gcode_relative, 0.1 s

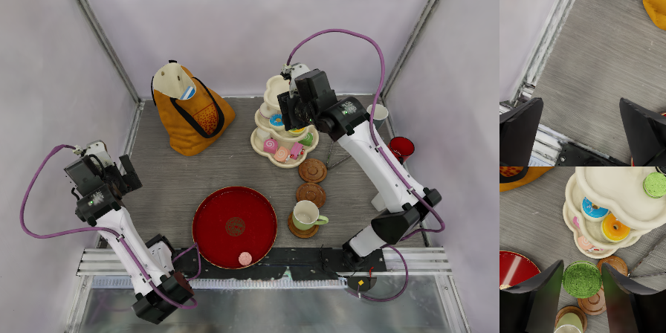R 340 -98 344, 73 31 -61, 40 -91 3, 41. L 178 418 248, 69 33 -65, 43 -90 -1, 86. Camera -185 -6 963, 50 4 -86, 1 -100 -4

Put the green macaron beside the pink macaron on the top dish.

T1 G91 G1 X20.8 Y-10.3 Z8.7 A0.6 B-1.2 C-0.4 S34.1
T2 G91 G1 X0.0 Y0.0 Z0.0 A0.0 B0.0 C0.0 S85.9
